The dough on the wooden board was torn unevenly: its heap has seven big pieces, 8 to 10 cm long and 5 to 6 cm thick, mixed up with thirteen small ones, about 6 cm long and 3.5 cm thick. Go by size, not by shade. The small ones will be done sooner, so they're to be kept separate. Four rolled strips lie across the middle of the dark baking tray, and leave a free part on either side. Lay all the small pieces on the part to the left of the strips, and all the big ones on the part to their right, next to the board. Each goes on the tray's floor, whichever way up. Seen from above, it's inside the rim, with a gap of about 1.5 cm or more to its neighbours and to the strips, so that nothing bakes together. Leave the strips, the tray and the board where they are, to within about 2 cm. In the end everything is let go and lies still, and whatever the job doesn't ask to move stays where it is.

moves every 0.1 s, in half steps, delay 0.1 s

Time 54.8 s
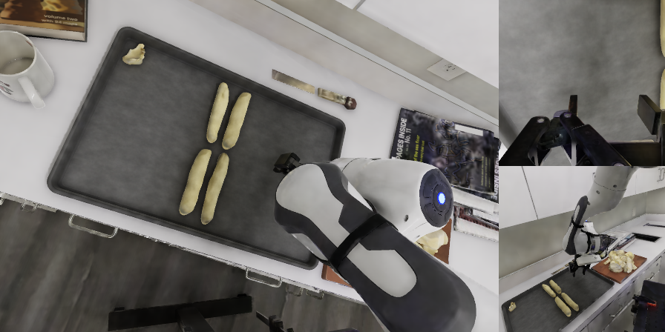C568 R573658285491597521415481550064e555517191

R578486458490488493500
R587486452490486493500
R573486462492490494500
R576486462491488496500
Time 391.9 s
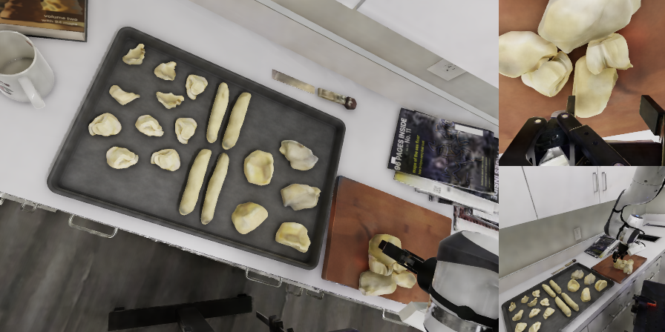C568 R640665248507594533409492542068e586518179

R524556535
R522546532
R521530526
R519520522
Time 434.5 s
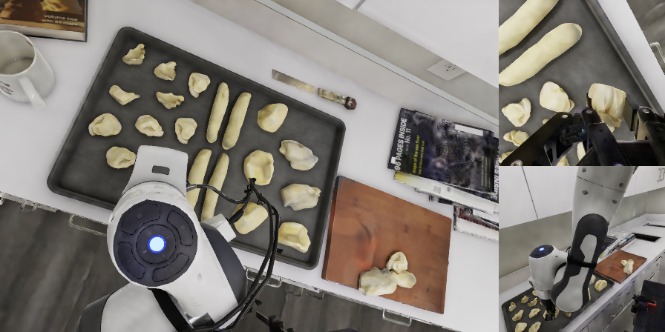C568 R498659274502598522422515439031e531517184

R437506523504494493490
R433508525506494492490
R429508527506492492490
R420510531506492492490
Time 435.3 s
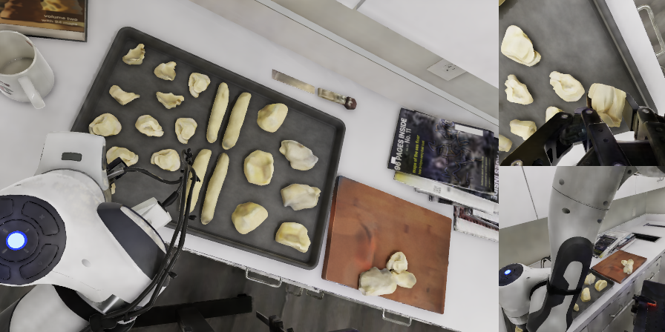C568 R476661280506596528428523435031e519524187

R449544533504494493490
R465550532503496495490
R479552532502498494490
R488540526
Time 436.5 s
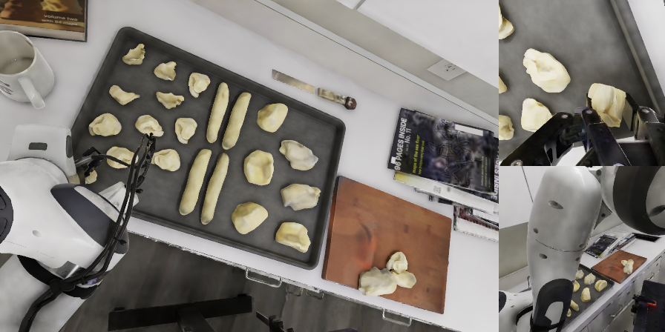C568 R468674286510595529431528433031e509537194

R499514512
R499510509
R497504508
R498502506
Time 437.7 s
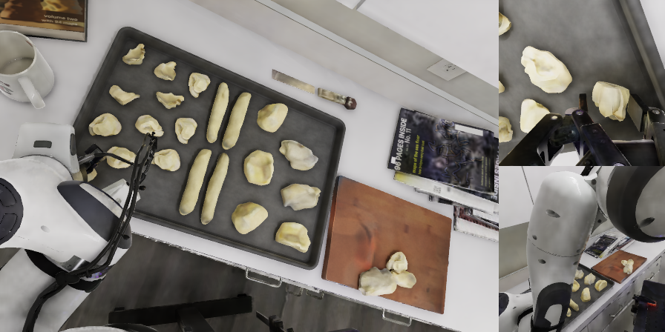C568 R468676288508595530431527433046e508538195

hold
R504498498
R504498498
hold
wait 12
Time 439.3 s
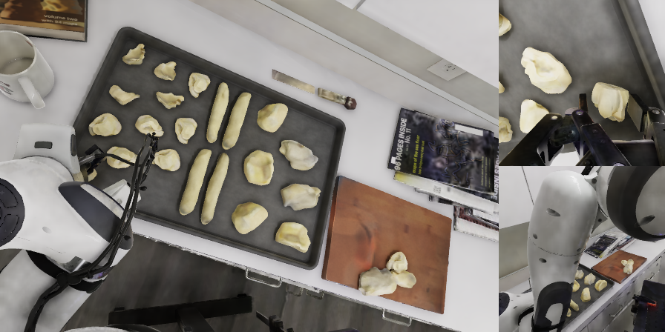C568 R469676288508595530431527433046e509538195

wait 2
R498488496
R497474491
R498446482500502500500
R503422471500504500500
R529422459499512502500
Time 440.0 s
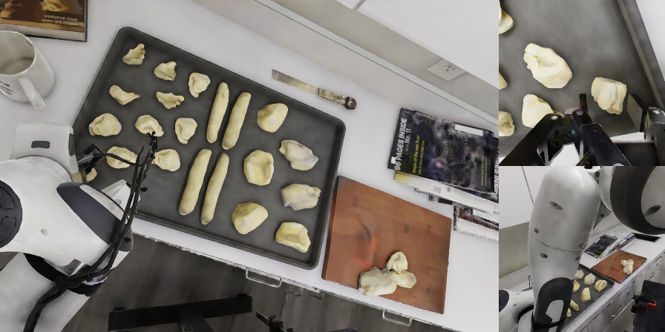C568 R467671287507595531431526433046e511534193

R558430449496522502500
R579444447495528504500
R595462448496534507539
R598476450494538508539
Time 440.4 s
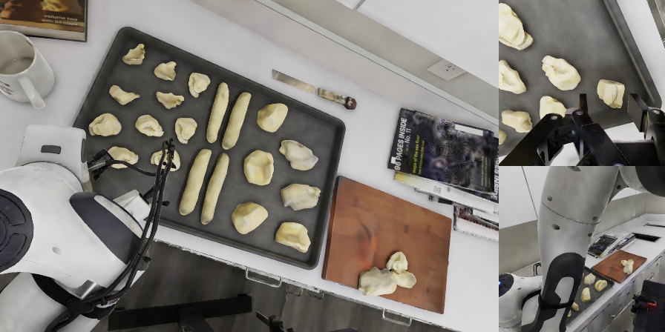C568 R476662282507596529425524438049e517526188

R599486453496540509536
R571492466498532511526
R569494469499532512517
R572494471499534512507
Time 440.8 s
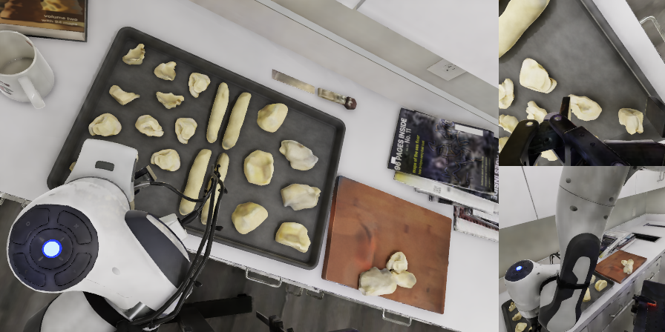C568 R489661276508596526417520448085e523520185

R583494469498538513500
R566492477499532512500
R570490477499534512500
R574490475499536512500
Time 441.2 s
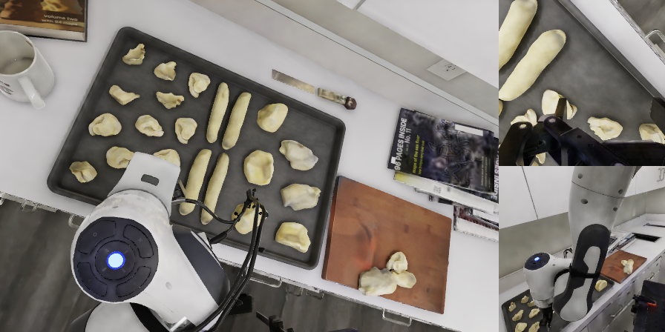C568 R500661272507597524410516460085e528517183

R583490473499538512500
R567492479499532509500
R568490478501534510500
R570490477501536510500
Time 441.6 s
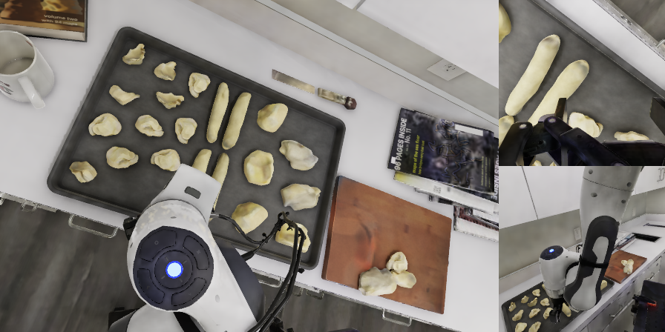C568 R512660268507597521405513472085e533514181

R582490475499538512500
R567490482499532509500
R570490482501534510500
R574490479501536510500
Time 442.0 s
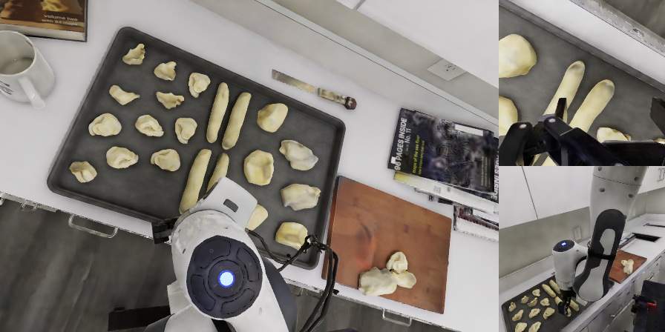C568 R523660264506598519402509485085e538512178

R583490476499540512500
R567490482499532509500
R569488483499534509500
R574488482499534509500
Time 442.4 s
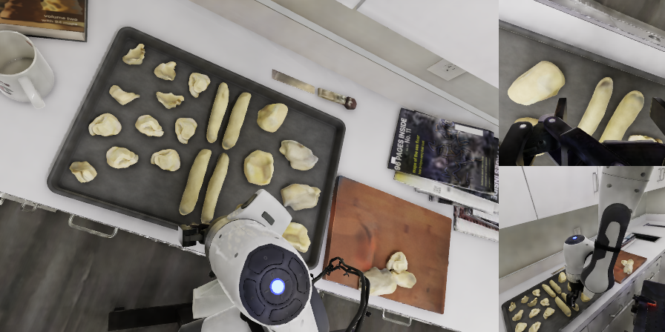C568 R534660260506598517400506498085e543510176

R584490479499538509500
R569490483500532507500
R570490484500534507500
R574490482500536507500
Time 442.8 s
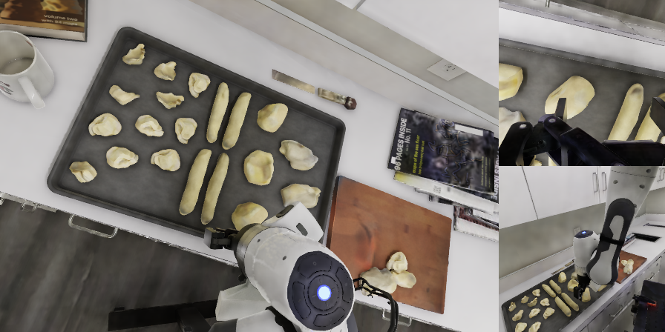C568 R545659256505599515401503512085e548509174

R585490480499540509500
R569490486500534507500
R570490484500534507500
R574490482500534507500
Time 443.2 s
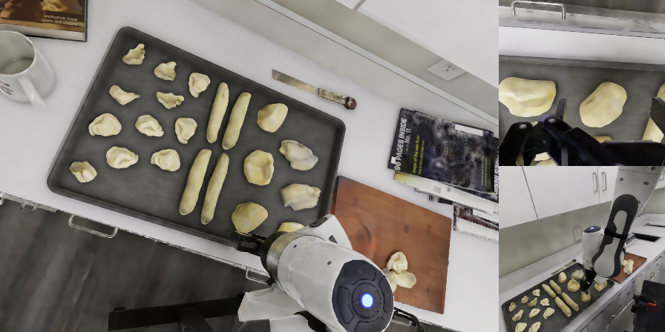C568 R556659252505599513403501525085e552508172

R587490478497538508500
R570490484498532506500
R573490484497534508500
R577490479497534508500
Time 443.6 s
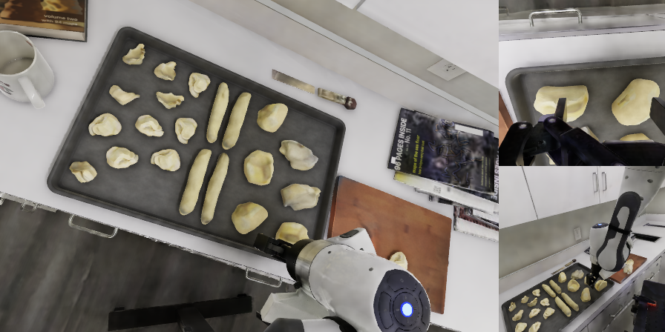C568 R567659249504599512408499539085e556507169

R588490477494538508500
R573490481496530507500
R575490481496530507500
R578490480496532507500
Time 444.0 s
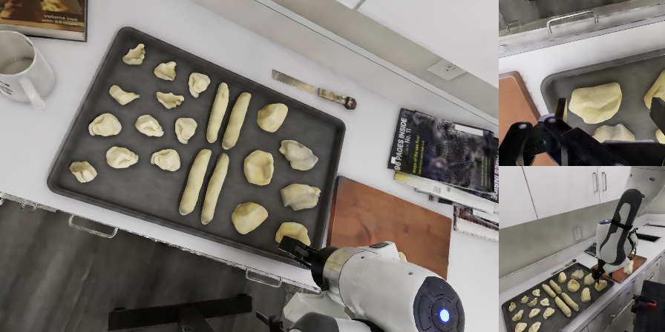C568 R578658245504599510415498552085e559507168

R590492476496536507500
R574490482496528507500
R578490484496528507500
R582488485496530507500
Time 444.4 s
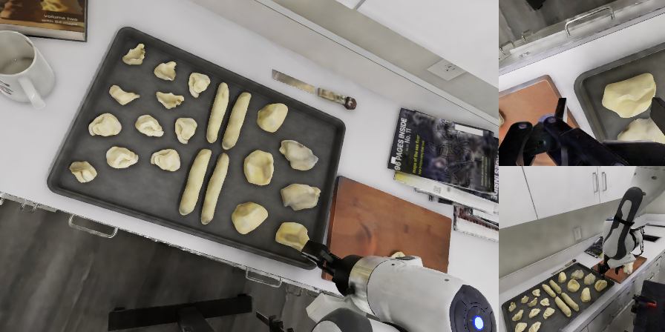C568 R589659240503600508423497563085e562507166

R595488484494534506500
R582488492495528504500
R586488490495530504500
R592490489495532504500
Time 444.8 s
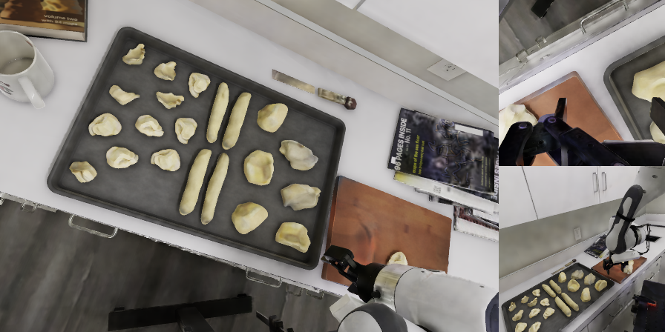C568 R599658236501600507432496573085e564507165

R604492485493534503500
R590492490494528501500
R593494490493528500500
R597496488492530502500
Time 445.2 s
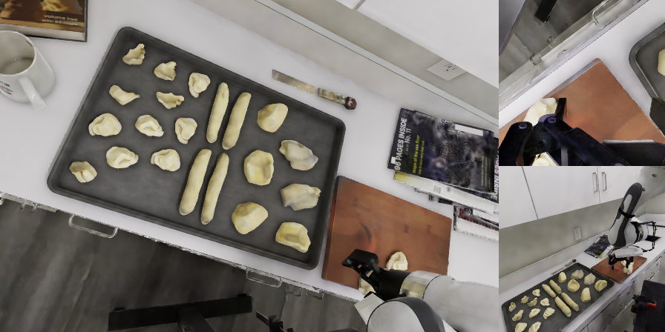C568 R610657233500600506443496582085e566507165

R601496485492532502500
R594498488493528500500
R587498493491524499500
R575498495493522500500
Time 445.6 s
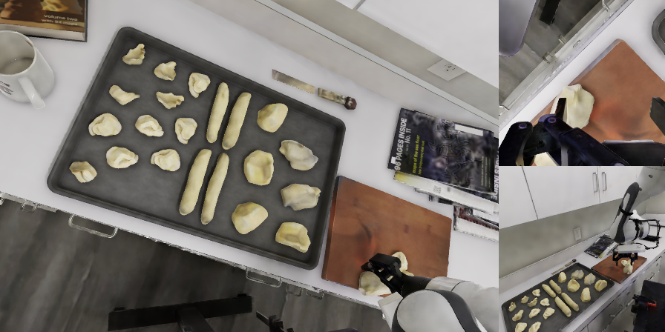C568 R620657229500600504454496589085e566508168

R568498499493518500500
R560496499493516500500
R555496501494514498500
R549496502496514499500
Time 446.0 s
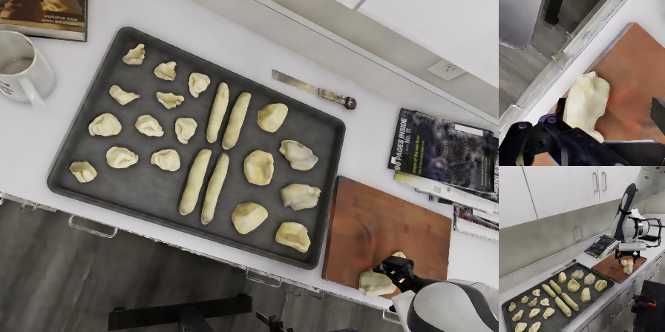C568 R626657227500600502460498592085e567508171

R547496502496514499500
R545496504496512499500
R545494504496512499500
R543494504496510499500
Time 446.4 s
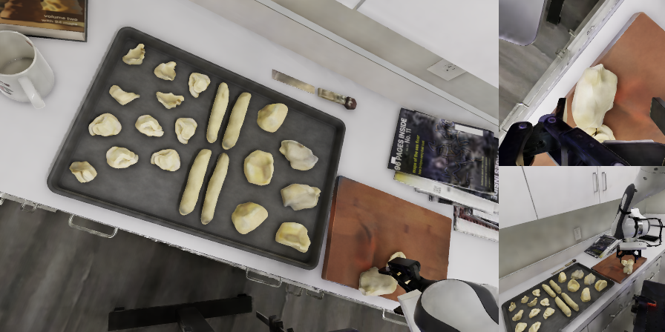C568 R629657226500600501464499593085e567509172

R536496507496508499500
R531496508497508501500
R528496509497506501500
R525496509497506501500
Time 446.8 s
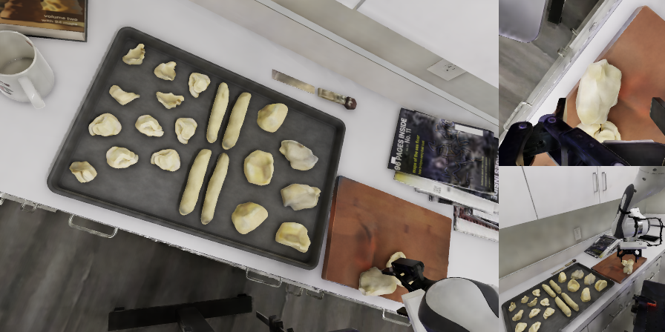C568 R631657226500600501465499594085e567509173

R525494509
R523496508
R518498505
R508500503
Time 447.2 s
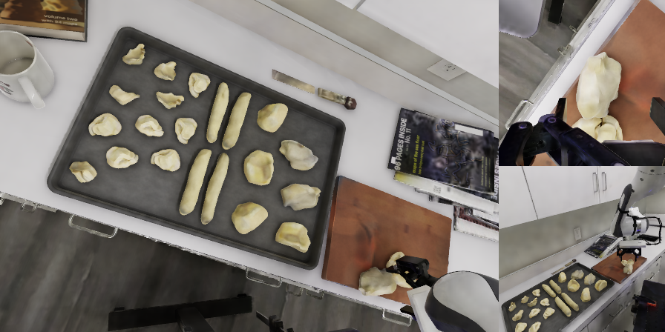C568 R634656227500600500467500594085e567510175

hold
hold
R494500501
R494498501
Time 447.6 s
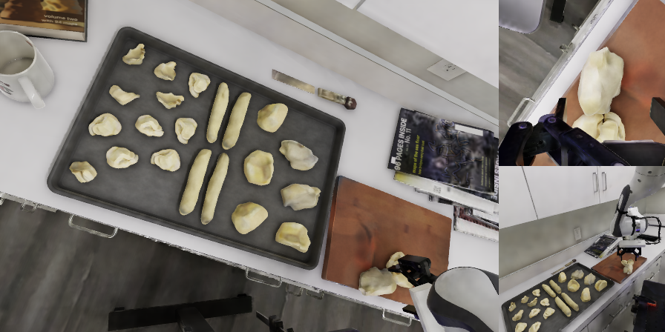C568 R634657227500600499467501595085e567510176

R494498501
R496498499
R496498499
hold
hold
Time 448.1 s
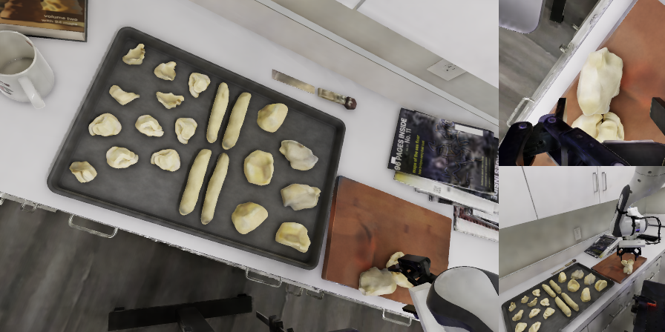C568 R634656227500600499467500594085e567510176

hold
hold
hold
R496500499
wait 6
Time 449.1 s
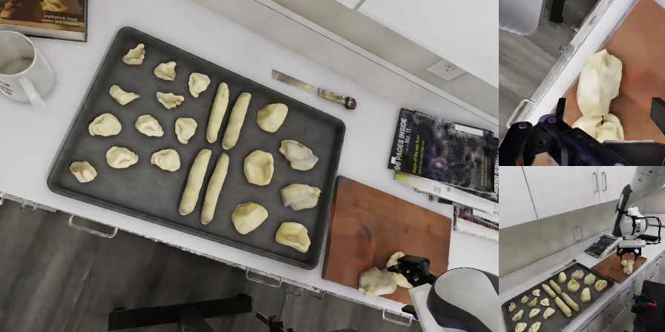C568 R634656227499600500467500594085e567510176

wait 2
R504504501499506509500
R508508503497510519500
R512512503493514529500
R524518507489514534500
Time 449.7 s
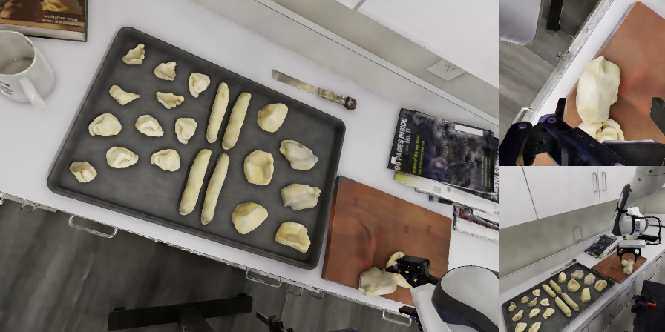C568 R632656227491600500473497596085e568511177

R531526508488514533500
R531534508486512532500
R522554507485508526500
R513568506487506520500
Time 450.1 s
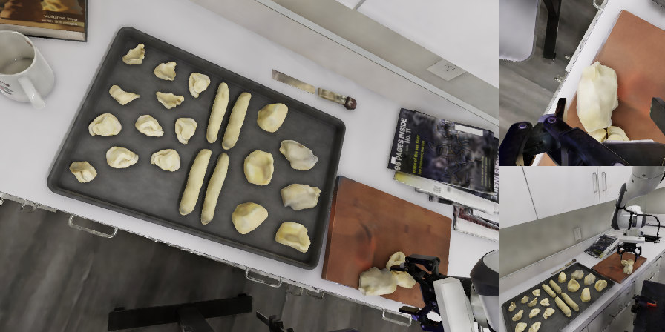C568 R633657227474597499482496598085e571515184

R505580503489502512500
R499584502491500506500
R497576501493498503500
R502566501
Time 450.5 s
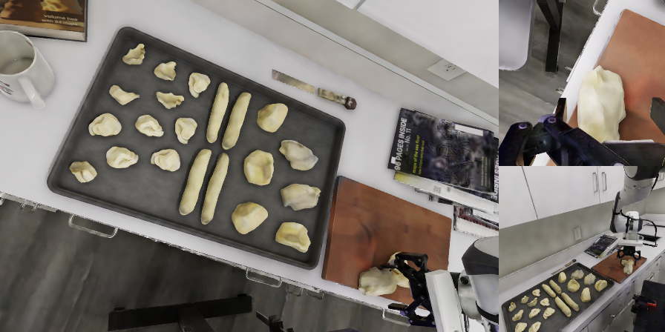C568 R631667227469595496484499599085e574520192

R509552501
R513544502
R516534501
R518526502
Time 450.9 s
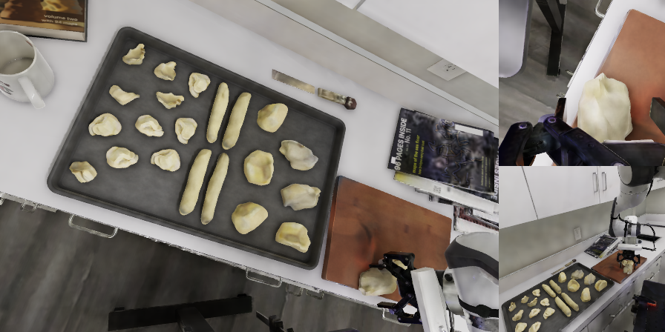C568 R629671227468595495483500599085e574523195

R518522502
R518520502
R518520502
R517520504
R515520503498498499460
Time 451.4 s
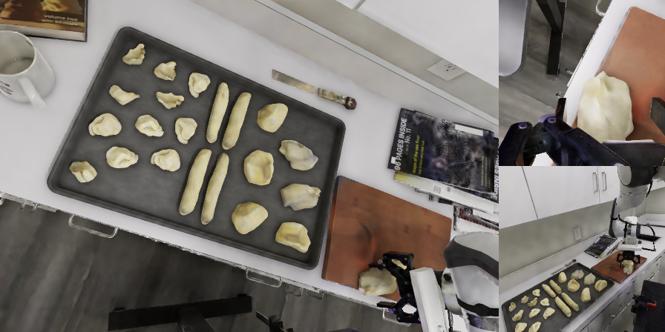C568 R630672227469595495483500599085e575524196

R512516501498498499460
R507510500500500500460
R502504501500500500460
R499498502500500500460
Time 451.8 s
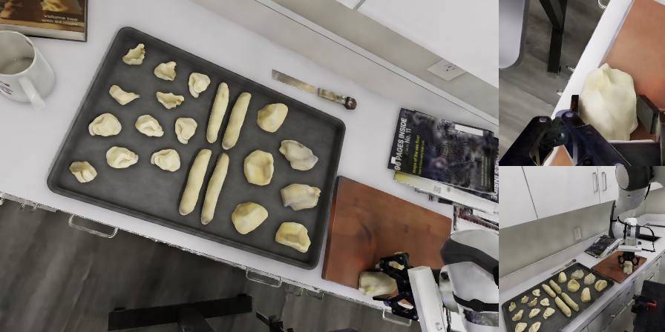C568 R632674228469595495483500598052e576525198

R497498493500500500460
R497498493500500500460
R497498493500500500460
R497498493500500500460
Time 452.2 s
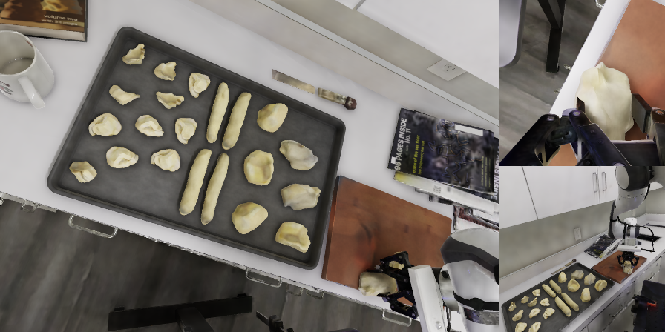C568 R632674228469595495483500598051e576525198

R497498493
R497498493
R497498493
R497498493
R502488494
R503478495
R511458498
R515436503
R519410511
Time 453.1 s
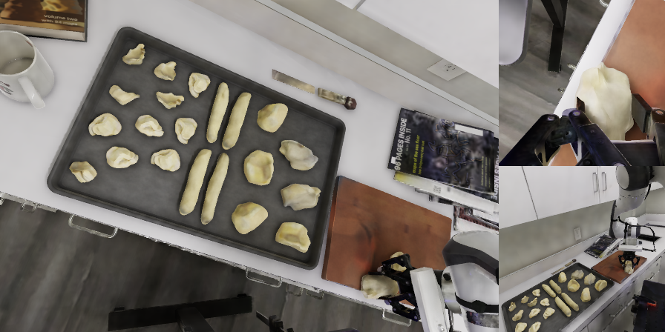C568 R634673226470595494482501598051e576524196

R518392517
R508410520
R498434521
R491460518498504503490
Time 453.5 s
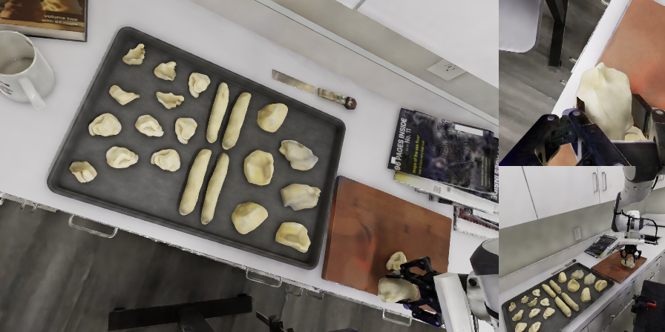C568 R638662226471596496481498598051e576520191

R488476514495504504490
R488482514493504503490
R489482512493504503490
R496482514
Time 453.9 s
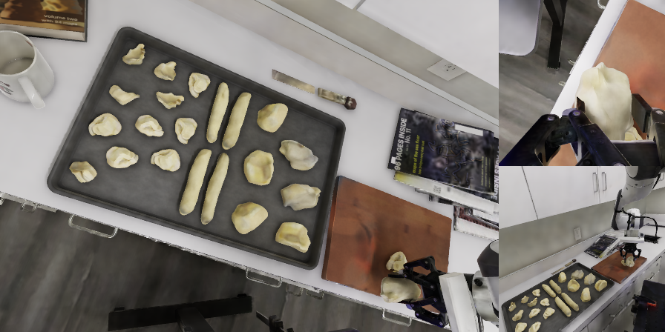C568 R636661226470595495482499598051e575519190

R499484512
R503488507
R502494501
hold
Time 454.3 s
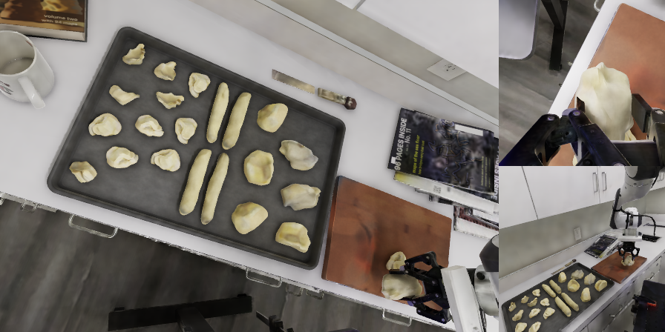C568 R636659228469595494483501599051e574519190

hold
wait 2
R491502518504486498490
R484500535506474494490
R474500557508460491490
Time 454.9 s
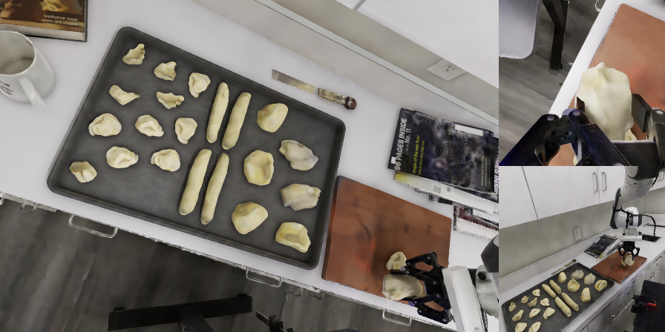C568 R636659229470595493480501598051e573519190

R471502572511450488490
R471504579512446486490
R474506579512442486490
R477506578512442486490
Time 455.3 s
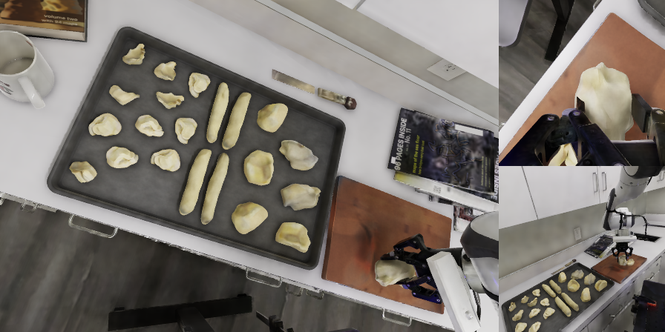C568 R630658240476597490457499590051e570519191

R480506578511442488490
R480508578511442488490
R480508578508440488490
R480510578506440487490
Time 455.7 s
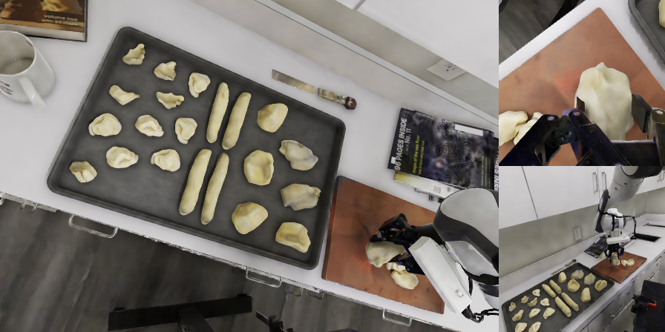C568 R625657250484598488434499575051e567519193

R481514579503440488490
R482516582503440488490
R483520583502440489490
R482522584499438490490
